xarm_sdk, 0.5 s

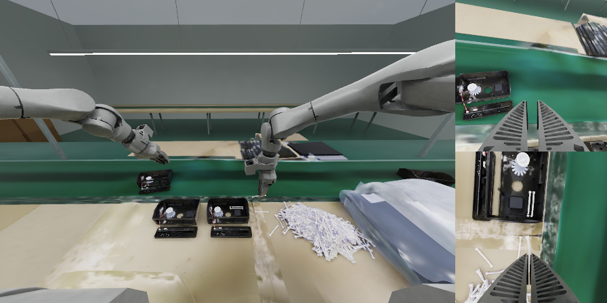R 362 -143 103, 6 1 -100, 99 10 6, 4. L 477 355 227, 57 -16 -81, -3 -98 17, 19. Base. Camera -121 25 595, 89 0 -46, -1 -100 0
right.set_servo_cartesian([361.9, -142.9, 102.7, 176.5, 0.0, 95.6])
right.set_gripper_position(25)
left.set_servo_cartesian([476.7, 355.0, 226.7, 168.0, -34.6, 5.1])
left.set_gripper_position(135)
base.move(0.0, 0.0, 0.0)

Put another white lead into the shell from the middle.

right.set_servo_cartesian([360.7, -112.8, 104.7, 175.4, -1.0, 94.7])
right.set_gripper_position(0)
left.set_servo_cartesian([476.7, 355.0, 226.9, 167.9, -34.5, 5.1])
left.set_gripper_position(144)
